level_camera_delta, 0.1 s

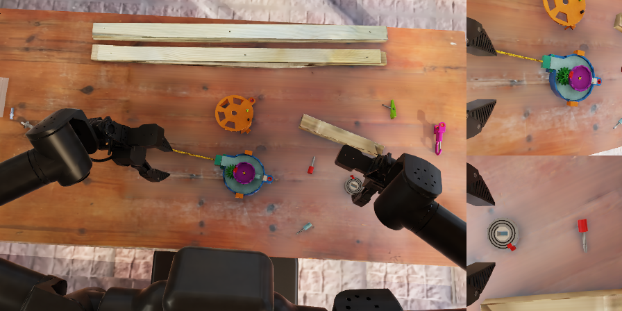R 359 1062 162, 0 100 0, 45 0 89, 76. L -179 997 212, 42 91 -3, -7 -1 -100, 60. Camera 1122, 0 97 23, 100 0 0

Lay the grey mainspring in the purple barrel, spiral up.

R498511500500500500501 L501500500500500500499
